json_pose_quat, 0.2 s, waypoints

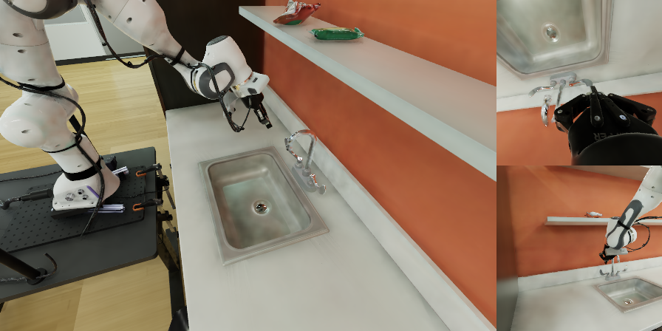R 675 -47 301, 47 -10 -88, 21 98 0, 0. Camera 383 -715 778, 21 69 -69, 95 -31 -1
{"arm": {"position": [0.675, -0.047, 0.301], "rotation": [0.244, 0.102, 0.964, -0.025], "gripper": 0.000}}

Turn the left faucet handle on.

{"arm": {"position": [0.736, -0.045, 0.280], "rotation": [0.235, 0.106, 0.966, -0.025]}}
